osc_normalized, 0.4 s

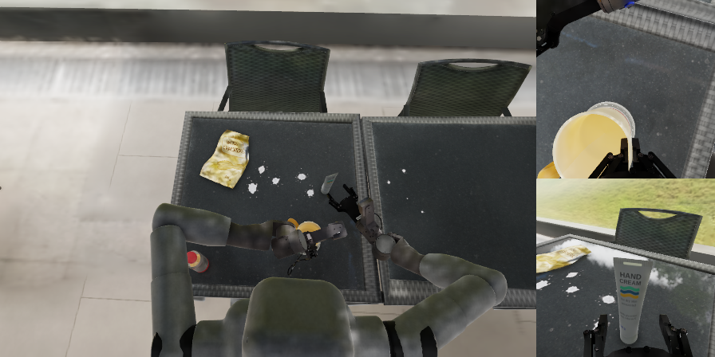R 475 -221 97, 85 49 -19, 50 -87 -1, 65. L 271 -114 115, 11 -39 -91, -97 -26 0, 4. Camera 64 31 1231, 39 1 -92, -2 -100 -2

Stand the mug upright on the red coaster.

[0.000, 0.000, 0.000, 0.000, 0.000, 0.000, -0.87, 0.001, -0.003, 0.002, -0.002, 0.011, 0.001, 0.26]
